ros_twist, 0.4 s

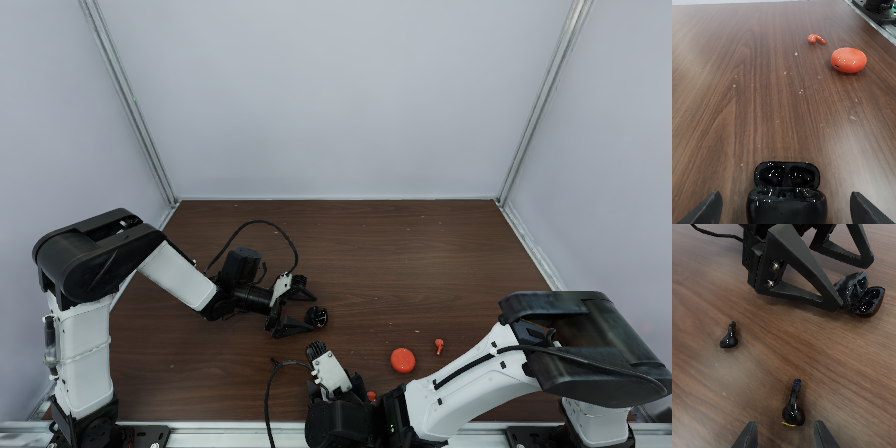R 106 35 29, 71 49 -51, 56 -83 -1, 34. L 257 64 33, -2 -92 -38, -100 3 -2, 78. Camera -173 -3 655, 77 1 -64, 0 -100 -1

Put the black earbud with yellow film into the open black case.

right_twist: {linear: {x: 0.011, y: 0.006, z: -0.013}, angular: {x: 0.00, y: 0.00, z: -0.03}}
right_gripper: {position: 0.034}
left_twist: {linear: {x: 0.000, y: -0.007, z: -0.004}, angular: {x: 0.00, y: 0.01, z: -0.01}}
left_gripper: {position: 0.079}
